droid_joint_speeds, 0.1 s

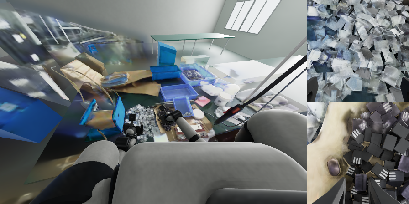R joints 7 11 -27 -104 -1 60 -5, 492 -29 35, 45 26 -85, 49 -87 -1, 25. L joints 48 24 3 -148 7 45 -1, 387 191 104, 76 -7 -65, -9 -100 0, 89. Torso joints 706. Base. Camera 62 60 694, 70 0 -72, 0 -100 0

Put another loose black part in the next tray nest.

[0.00, 0.00, 0.00, 0.04, -0.01, -0.03, 0.00, 0.72, 0.00, 0.00, 0.00, 0.00, 0.00, 0.00, 0.00, 0.01, 0.000, 0.000, 0.000, 0.00]
